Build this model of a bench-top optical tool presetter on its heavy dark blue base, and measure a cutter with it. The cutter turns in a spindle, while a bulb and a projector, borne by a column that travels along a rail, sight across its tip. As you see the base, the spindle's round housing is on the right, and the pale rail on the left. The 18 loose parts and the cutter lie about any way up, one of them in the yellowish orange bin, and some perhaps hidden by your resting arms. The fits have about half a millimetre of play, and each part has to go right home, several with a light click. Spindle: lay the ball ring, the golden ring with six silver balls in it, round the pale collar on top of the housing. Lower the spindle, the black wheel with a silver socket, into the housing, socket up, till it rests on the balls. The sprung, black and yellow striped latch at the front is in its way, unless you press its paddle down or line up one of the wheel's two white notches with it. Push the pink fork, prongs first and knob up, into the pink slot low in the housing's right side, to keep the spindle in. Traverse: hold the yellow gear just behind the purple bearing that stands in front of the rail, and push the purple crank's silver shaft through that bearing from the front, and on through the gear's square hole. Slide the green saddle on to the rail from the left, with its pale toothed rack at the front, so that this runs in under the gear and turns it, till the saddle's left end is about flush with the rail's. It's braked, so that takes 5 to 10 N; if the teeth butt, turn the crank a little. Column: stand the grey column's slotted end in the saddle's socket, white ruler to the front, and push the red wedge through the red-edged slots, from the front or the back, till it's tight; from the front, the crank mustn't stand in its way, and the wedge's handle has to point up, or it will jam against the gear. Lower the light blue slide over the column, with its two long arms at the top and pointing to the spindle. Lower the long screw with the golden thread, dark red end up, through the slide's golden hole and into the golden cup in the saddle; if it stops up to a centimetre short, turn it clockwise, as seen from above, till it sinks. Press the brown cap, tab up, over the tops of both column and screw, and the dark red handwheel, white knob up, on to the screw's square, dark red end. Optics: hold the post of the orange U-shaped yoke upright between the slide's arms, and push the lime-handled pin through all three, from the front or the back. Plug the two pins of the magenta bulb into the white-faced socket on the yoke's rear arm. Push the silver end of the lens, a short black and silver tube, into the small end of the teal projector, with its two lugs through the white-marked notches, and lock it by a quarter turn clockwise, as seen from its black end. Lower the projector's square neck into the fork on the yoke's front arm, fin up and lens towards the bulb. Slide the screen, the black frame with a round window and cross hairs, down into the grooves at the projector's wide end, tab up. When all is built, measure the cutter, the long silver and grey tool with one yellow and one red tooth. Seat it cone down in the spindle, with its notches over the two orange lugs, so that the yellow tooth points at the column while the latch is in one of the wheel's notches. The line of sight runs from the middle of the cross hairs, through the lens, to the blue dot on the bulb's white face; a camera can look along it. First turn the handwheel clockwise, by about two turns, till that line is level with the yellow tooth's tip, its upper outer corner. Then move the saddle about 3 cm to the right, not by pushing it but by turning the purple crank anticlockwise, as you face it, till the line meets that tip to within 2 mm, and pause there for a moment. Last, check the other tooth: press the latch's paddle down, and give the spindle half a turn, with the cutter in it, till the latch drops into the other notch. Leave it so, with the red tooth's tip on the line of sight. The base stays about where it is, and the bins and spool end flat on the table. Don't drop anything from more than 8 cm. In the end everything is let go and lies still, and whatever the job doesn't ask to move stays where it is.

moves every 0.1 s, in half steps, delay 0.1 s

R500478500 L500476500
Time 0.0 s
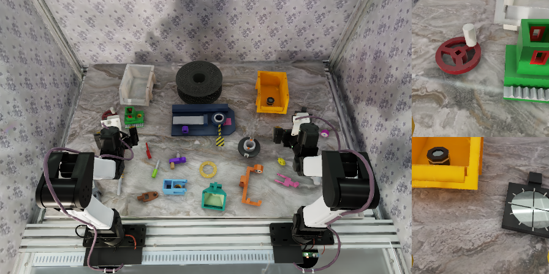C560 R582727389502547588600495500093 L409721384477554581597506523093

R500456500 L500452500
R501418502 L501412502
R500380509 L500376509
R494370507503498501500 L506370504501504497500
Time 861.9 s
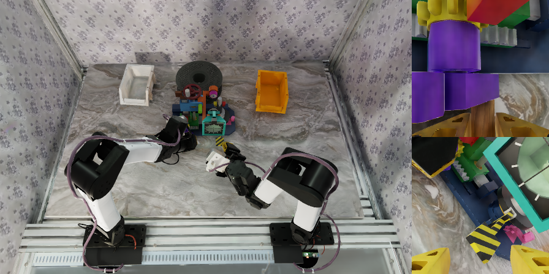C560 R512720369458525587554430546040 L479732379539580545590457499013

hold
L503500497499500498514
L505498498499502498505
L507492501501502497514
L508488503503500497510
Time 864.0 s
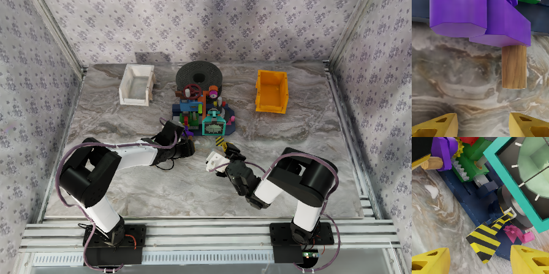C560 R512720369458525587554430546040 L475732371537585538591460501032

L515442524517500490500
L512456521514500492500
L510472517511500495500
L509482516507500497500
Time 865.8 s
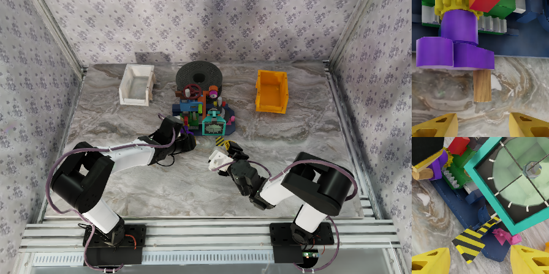C560 R513711367456520588557431545040 L476726374540581544590456499032

R526488479488508492494
R525496487484512494494
R523494492482514495500
R519480498480518500500
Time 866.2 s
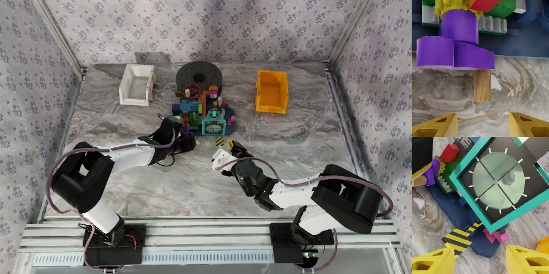C560 R517707364459525588558433546033 L476726374540581544590456499032

R516466501481522506500
R520456504478526510495
R524456504474530510495
R527456507469534510500
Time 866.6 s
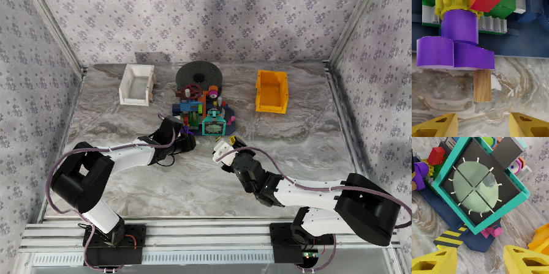C560 R518700365465529589566441545029 L476726374540581544590456499032

R531458510469538510500
R535470508468538508500
R537478509470536507500
R535484508471534504500 L491486480501500502495
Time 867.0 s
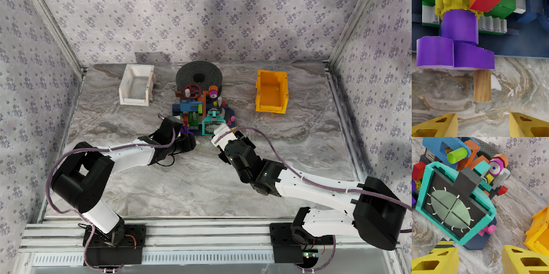C560 R518692367474538589577453543028 L476726374540581544590456499032

R532486512471534504500 L482472460503500503495
R529488515471536504500 L483458439514496511491
R530488517472536506500 L489468417521494521494
R531498510478528501500 L489500432511494524500
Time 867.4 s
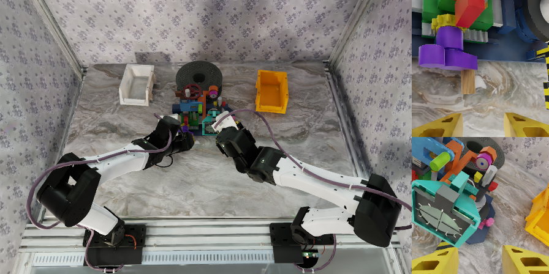C560 R520687369484548586586464536028 L478714367541573554589456492023

R529498511478528501500 L488512449514488526494
R526496513475528503500 L489514461520482530494
R518488520475530507500 L501512460528480533491
R515488519476532509500 L512504468533480533494
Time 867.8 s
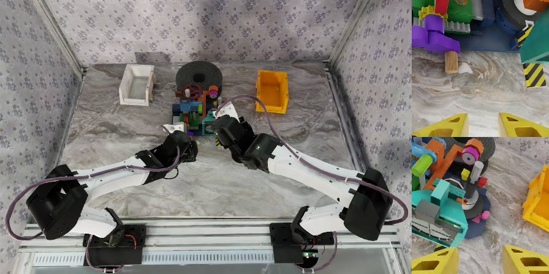C560 R521685372491554584591470529028 L482712360534570563593465490014

R516498517473530508500 L515506489537476534493
R516504515472528506500 L521512503542474534500
R516506517472528506500 L543510518545474532492
R514506516472528506500 L560502525549476526495
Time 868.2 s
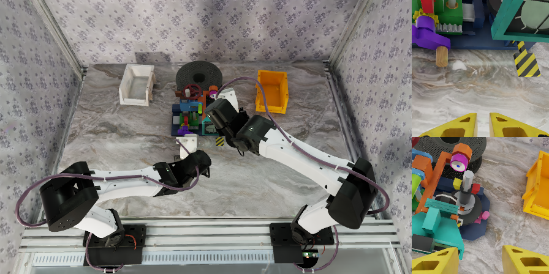C560 R520683376498562578596479519028 L488713356519562576598482491000

R512506517472528506500 L570500532548478522500
R512510517472526506500 L570506532545480521500
R516514506477520502500 L547508527535484519500
R515514509475522503500 L539520533525488517500
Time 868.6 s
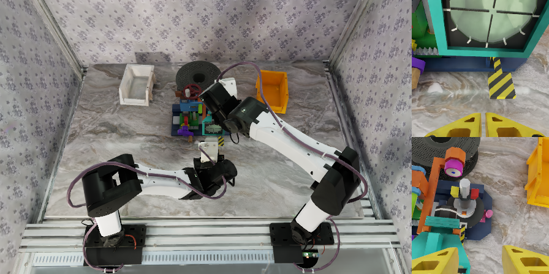C560 R519682380502570571599488508028 L502714361508546589599491496000

R513514514473524504500 L535532539518490516500
R507512525472528506500 L530538541513494514500
R508520527469530505500 L517542536507496515500
R507526525468530506500 L500536533504496514500
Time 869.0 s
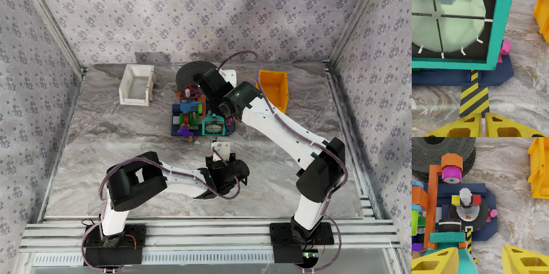C560 R516682387505576565600496497028 L508717365506541591600492496000

R506530523468530506500 L495530533503496512500
R507540525465530505500 L494534531501498513500
R505544526467528504500 L495538527500498513500
R510542513471520500500 L497540521500500513500
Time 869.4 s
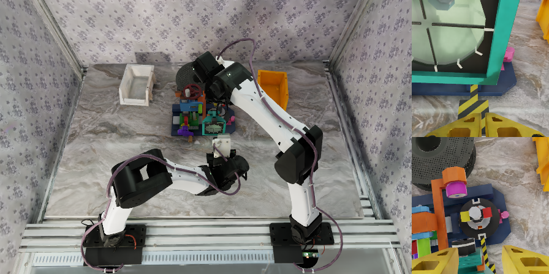C560 R512684394506582557599503485028 L508717369505539592600492498000

R513548499475514494500 L498536514499500512500
R514544492479508492500 L499536507497500512500
R510540498484506494500 L498536505497500512500
R509540500488506492500 L497536503497500512500
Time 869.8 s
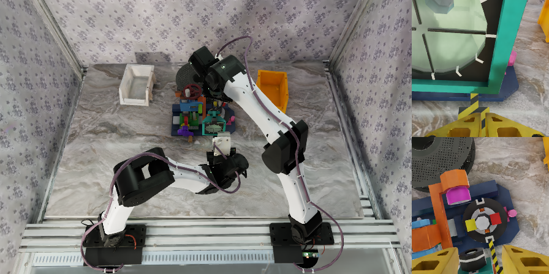C560 R511689396507586551598503481028 L508716370505538592600491498000

R512534501488506492500 L495538502495500513500
R510530502490506493500 L493534503497500512500
R510528502492504493500 L495518502497500508500
R512530501492504493500 L497506503
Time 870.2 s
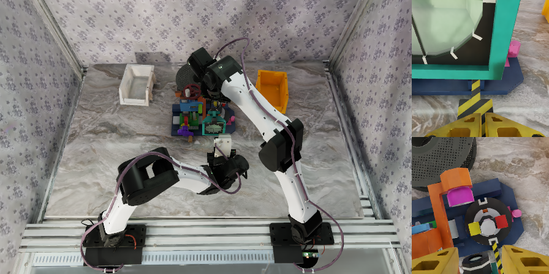C560 R510692397507586550598503480028 L508721371503540592600497498000

R511532504492504493500
R509534505492504493500
R509532505492504493500
R510524502493504494500 L499504498
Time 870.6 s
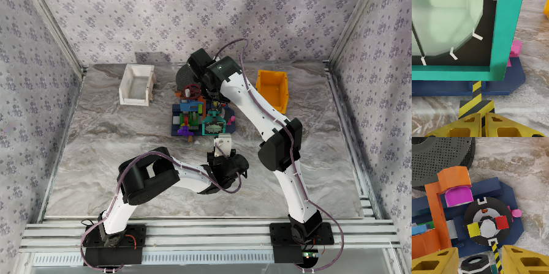C560 R510694397508587549598502480028 L508721371503539592600497498000

R510516502496504495500
R510512502496504495500
R512512501496504495500
R512512501496504495500
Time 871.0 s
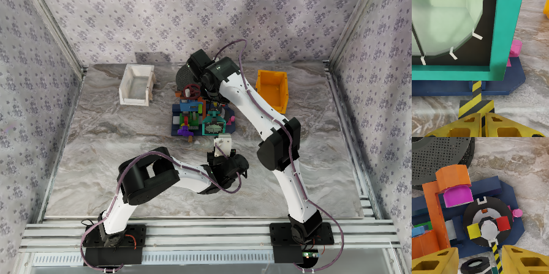C560 R510695398509587549598502479028 L508721371503540592600497498000

R511510495495502494500
R510506493496502495500
R507504492
R506502495
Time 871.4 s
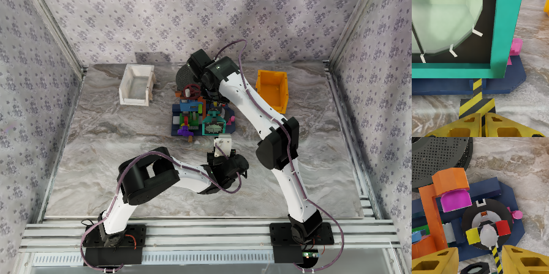C560 R511696398510588547598501478028 L508721371503540592600498498000

R505500496
R503500497
hold
hold
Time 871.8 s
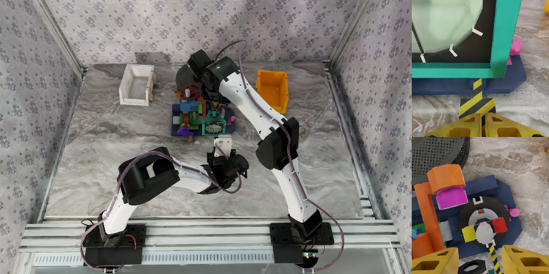C560 R511696398510588547598500478028 L508721371503540592600498498000

hold
R504512505 L498506501
R507524510503500497500 L495514504
R508530512 L494522507501500502500
R503516521510500502500 L493526508
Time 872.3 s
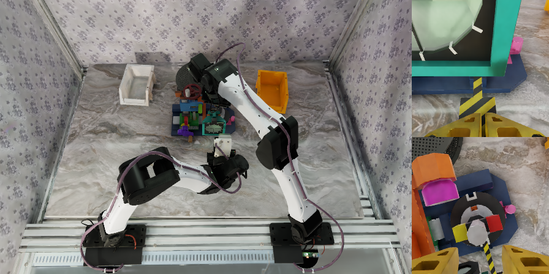C560 R513702396515589542597494478028 L507723371502541591600499498000

R499498527514500507500 L494524507
R496490526514498507500 L495522504500500500500
R495472522515498509500 L494526501
R495472518514498507500 L493530499499502503500
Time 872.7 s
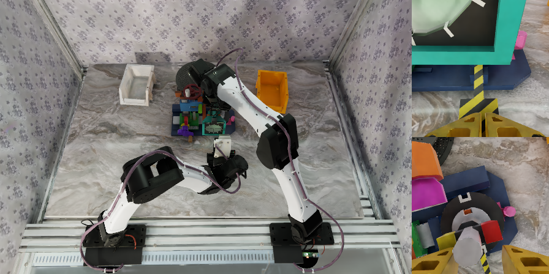C560 R514706398516589542597494477028 L507725372502540591600499499000

R497472517512498508500 L493530499
R497472517512498508500 L493530499497502503500
R496472515512498508500 L493528499
R496472515512498508500 L492530497
